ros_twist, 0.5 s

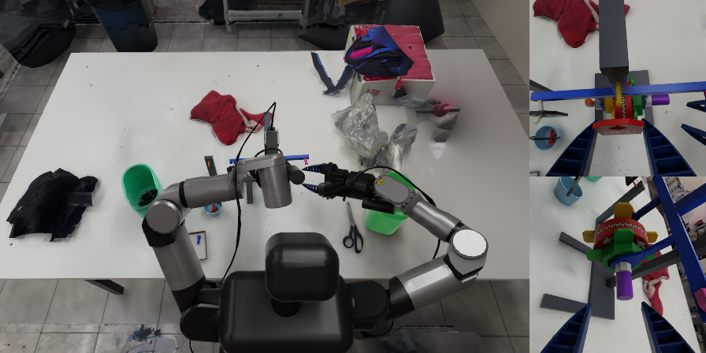R 454 -100 171, 41 82 -40, 67 3 74, 50. L 428 30 294, 65 2 -76, 3 -100 1, 45. Camera -125 43 1157, 51 0 -86, -1 -100 -1

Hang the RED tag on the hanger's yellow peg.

right_twist: {linear: {x: 0.000, y: 0.000, z: 0.000}, angular: {x: 0.00, y: 0.00, z: 0.00}}
right_gripper: {position: 0.050}
left_twist: {linear: {x: 0.013, y: 0.000, z: 0.000}, angular: {x: 0.00, y: 0.00, z: 0.00}}
left_gripper: {position: 0.030}
